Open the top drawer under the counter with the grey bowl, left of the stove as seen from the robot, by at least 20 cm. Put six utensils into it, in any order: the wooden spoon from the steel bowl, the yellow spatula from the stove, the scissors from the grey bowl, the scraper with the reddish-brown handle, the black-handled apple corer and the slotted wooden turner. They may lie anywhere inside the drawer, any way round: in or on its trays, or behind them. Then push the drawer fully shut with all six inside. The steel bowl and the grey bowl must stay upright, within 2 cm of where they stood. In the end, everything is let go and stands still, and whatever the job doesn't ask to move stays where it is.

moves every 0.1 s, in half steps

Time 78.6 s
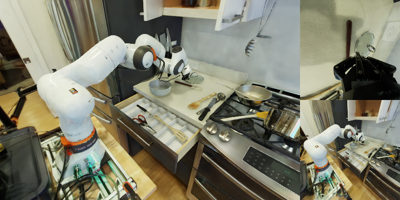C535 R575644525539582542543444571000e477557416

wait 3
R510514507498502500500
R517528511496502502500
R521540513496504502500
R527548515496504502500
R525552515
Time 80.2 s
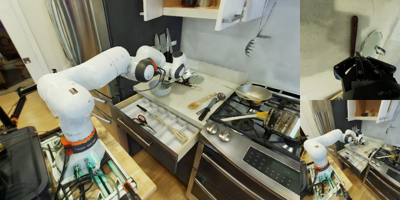C535 R577654525538584539546447571000e478571416

R497512486488488501500
R489510475482478505500
R480512465474472507500
R472510456471468511500
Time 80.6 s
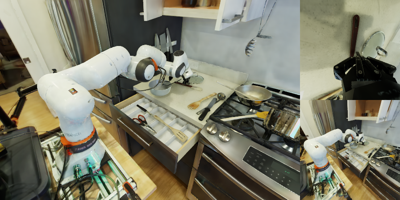C535 R576655523535587535541452578000e478570415

R466510452469466512500
R464504454469464512500
R460500454469464514500
R468500466477474511500
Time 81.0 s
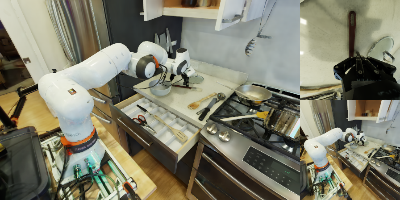C535 R573656517526593526531466589000e479566415

R475498479488482507500
R484482491490486505500
R490464497488488505500
R480446497484486505514
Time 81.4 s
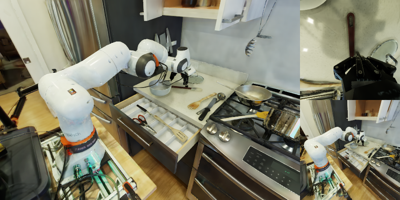C535 R571655514523595521528473592002e479564415

R472430499484486501511
R456422496482486501519
R441422487480486501510
R431426476476486501520
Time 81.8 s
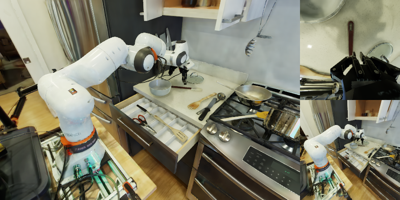C535 R567647514522597515523480595023e477557415

R428428466476486501511
R444444469482490501510
R463462474488494501500
R479476479494496502500
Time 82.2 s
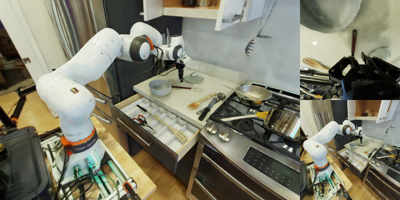C535 R559640512521597508519488597034e474547416

R491486483
R495490490
R494488498
R496486502
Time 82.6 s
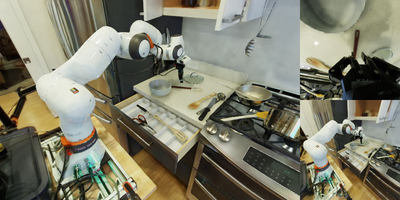C535 R559640510520598506519490598034e473545415

R498486504
R498492504
R500498504
hold
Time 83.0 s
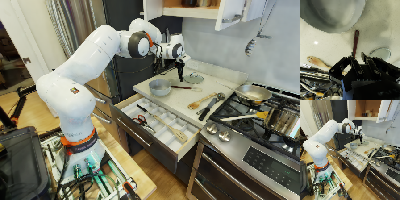C535 R558638510521598506518490598034e473543415

R500504504
R502504504
R502502504
R502502504
R502502504
R502502504
R502502504
R502502504
R502502504
R500502504
R500502504
R500504502
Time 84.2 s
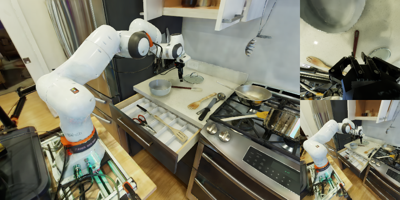C535 R558638510521598507518489598034e473543415

R502504502
hold
hold
hold
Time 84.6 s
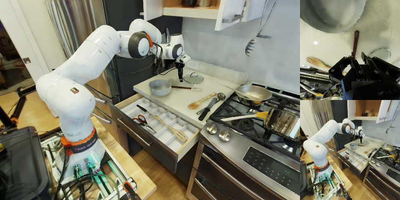C535 R558639510520598507518489598034e473543415

hold
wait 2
R510518503498504498500
R518536505498508496500
R522556505498510496500
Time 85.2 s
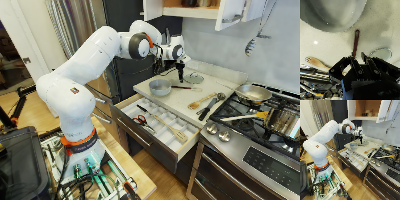C535 R559640510521598507518490598034e473545416

R522562507498510496500
R520558509500510496500
R515546511500508496500
R513534511502506496500
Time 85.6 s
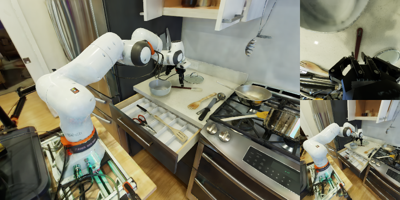C535 R561649510522597505520491598034e474553417

R512526509502506498500
R510520507502506498500
R510512505500506498500
R508512502500506498500
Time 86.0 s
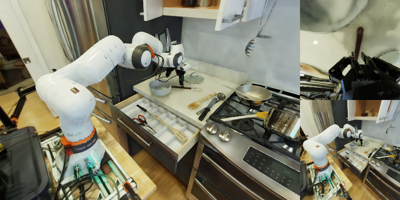C535 R562653511523597505520490598034e475557418

R508514502500506500500
R506518500500506500500
R504516498500506500500
R504512496500506500500
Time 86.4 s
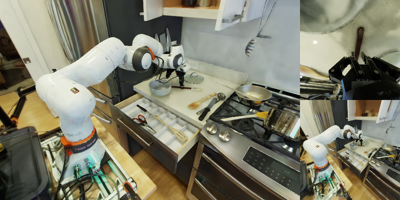C535 R563656511523597505519490598034e475560418

R504506496500506500500
R504500498502506500500
R504500498502506500500
R504500498502506500466
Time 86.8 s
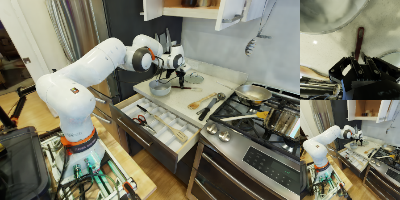C535 R563656511523597505520490598032e475560418

R504500498500506500466
R504500498500506500469
R502502498500504500480
R502502496500502500481
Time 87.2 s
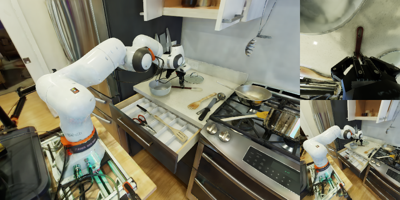C535 R563656511523597506522489597018e475560418

R500502496500502500481
R500502496498500500481
hold
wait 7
R496476496
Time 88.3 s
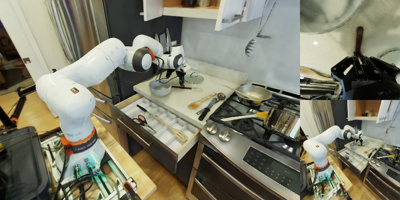C535 R563656511523597505522489597018e475560418

R494450494
R487404487500506500490
R479362479500510502490
R460332466498516502490
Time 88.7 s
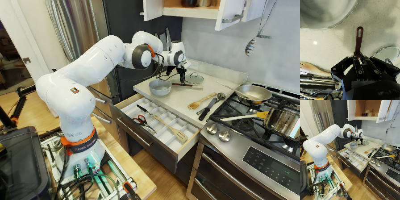C535 R564650511525597506523488597018e475557417

R440322453498518504490
R401354435496522504490
R368392419496522504490
R339442405496522504490
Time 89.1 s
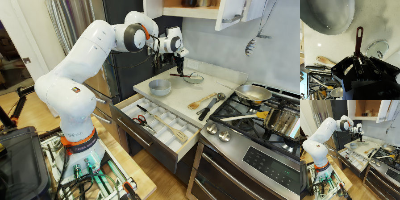C535 R558628509525597504531488594018e469537415

R325476401498520502490
R319496394500520502490
R320506390500520502490
R323502392502518500490
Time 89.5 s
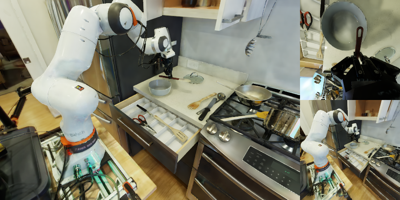C535 R532628500524597498541492591018e456517410

R327492397504518500490
R329486401506518500490
R331484405508518500490
R335486407508518500490
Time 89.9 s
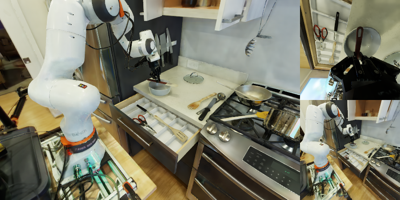C535 R511630491524597495548493588018e447507404

R337488409508518500490
R340502411508520500490
R346514416508520500490
R364546425510522501490
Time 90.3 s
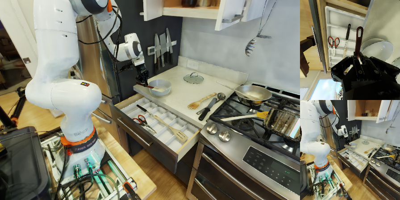C535 R486634480524597492556493583018e438500398

R379572432510522501490
R413602447510522501490
R440624459508522500490
R469640476508522500490
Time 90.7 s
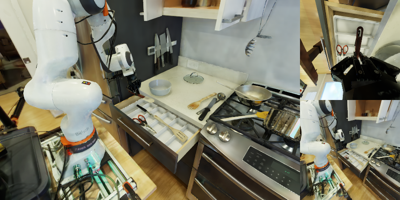C535 R472649473523597491564492576018e435502401

R489650489508520500490
R500638500506516498490
R506620508506514498490
R507592516506510498490
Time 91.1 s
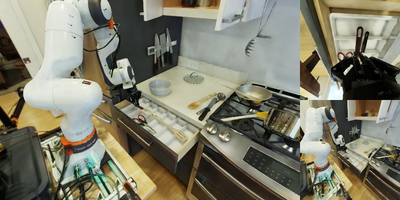C535 R471670470522597489569493572018e436513414

R505572520508506498490
R505550520508504498490
R503538518508504498490
R503526516508504498490
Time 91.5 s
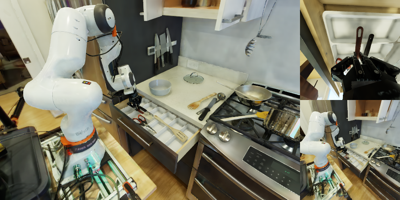C535 R471680470522597489570492571018e436521420

R503518514508504498490
R501506512508504498490
R501498510508502498490
R499496510508502500490
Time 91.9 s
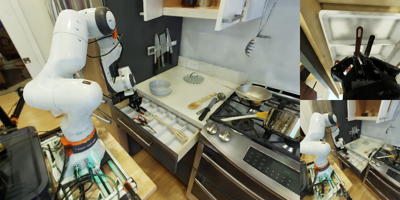C535 R472683471523597489570492571018e436523422

R500494508508504500490
R500494508508504500490
R500494508508504500490
R498494504506502500490
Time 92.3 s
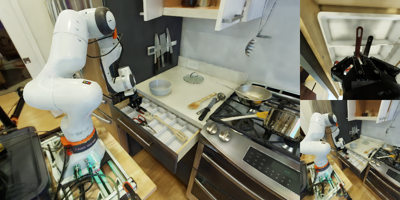C535 R472682472523597491570490570018e436523422

R496494500
R496494496
R494496494
R496496494
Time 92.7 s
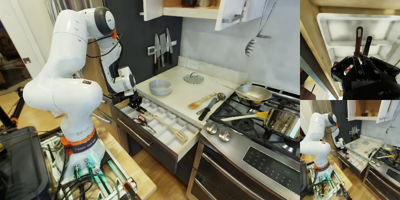C535 R472682473523597492571489570018e435523422

R496496494
R496496494
R496496494
R498496496
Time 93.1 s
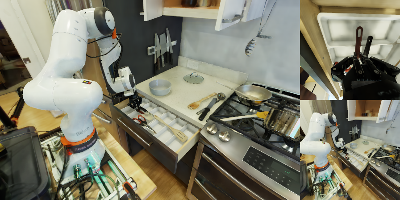C535 R472683472523597492571489570018e435523422

R498494498
R498494500
R500494502
R500496504
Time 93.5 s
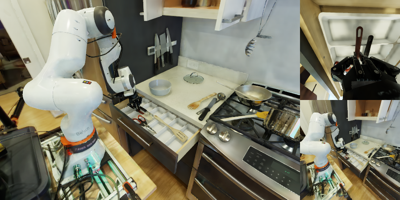C535 R471682472522597492571489570018e435523422

R500498504
hold
hold
hold
R500500500498500500515
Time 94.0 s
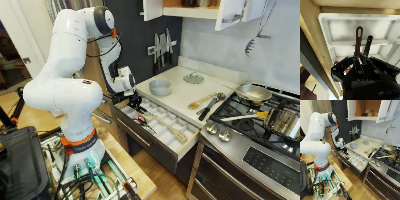C535 R471682472522597492571489570018e435522421

R500500500498500500515
R500500500498500500515
R502500500498500500507
hold
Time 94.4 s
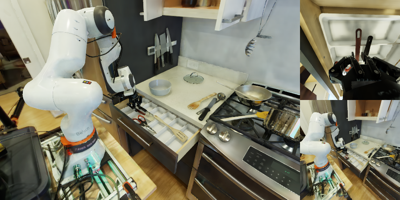C535 R471682472522597492571489570033e435522421

hold
hold
hold
hold
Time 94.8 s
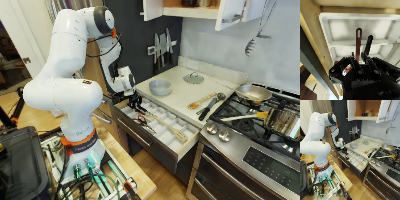C535 R471682472522597492571490570033e435522421

hold
hold
R502478500
R502454496
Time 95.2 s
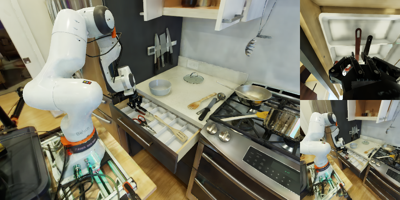C535 R471681472523597491571490570033e435522421

R507410490496500506500
R511374481489500511500
R526352471483500523500
R542344464478500529500
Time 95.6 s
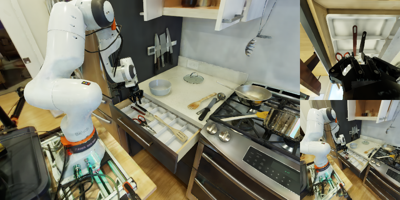C535 R474665471517597484571499570033e438512413

R570354466483496523500
R592372473487494513500
R609402480494490506506
R619428484496488500506
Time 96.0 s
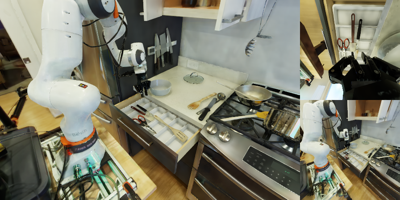C535 R486646468510597478569509572034e443503401

R629446489498488498505
R641456489498488496500
R651458490498488494500
R657458492498486492500
